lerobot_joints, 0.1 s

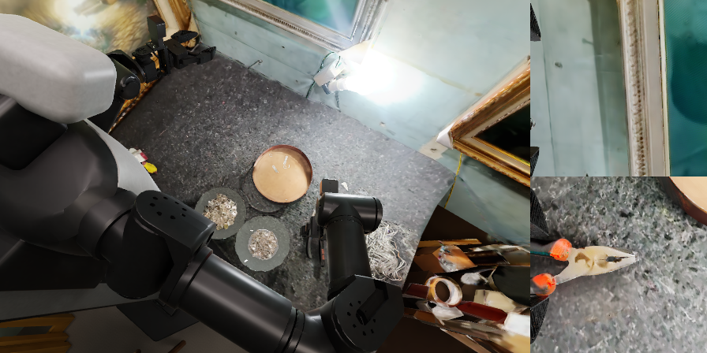R joints -40 -80 63 -107 -71 65 3, 282 -445 22, 0 0 -100, 48 -88 0, 55. L joints -2 9 2 -121 10 42 -5, 597 225 243, 96 -14 -23, -15 -99 0, 92. Camera 58 -395 951, 30 21 -93, 57 -82 0
{"right_j1.pos": -39.7, "right_j2.pos": -80.5, "right_j3.pos": 63.5, "right_j4.pos": -107.1, "right_j5.pos": -71.4, "right_j6.pos": 64.8, "right_j7.pos": 2.6, "right_grip.pos": 60, "left_j1.pos": -2.0, "left_j2.pos": 8.9, "left_j3.pos": 2.2, "left_j4.pos": -120.8, "left_j5.pos": 9.9, "left_j6.pos": 42.1, "left_j7.pos": -4.7, "left_grip.pos": 100}

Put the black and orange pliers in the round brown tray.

{"right_j1.pos": -40.5, "right_j2.pos": -81.7, "right_j3.pos": 62.8, "right_j4.pos": -108.5, "right_j5.pos": -72.6, "right_j6.pos": 66.2, "right_j7.pos": 2.4, "right_grip.pos": 16, "left_j1.pos": -2.0, "left_j2.pos": 8.9, "left_j3.pos": 2.2, "left_j4.pos": -120.8, "left_j5.pos": 9.9, "left_j6.pos": 42.1, "left_j7.pos": -4.7, "left_grip.pos": 100}
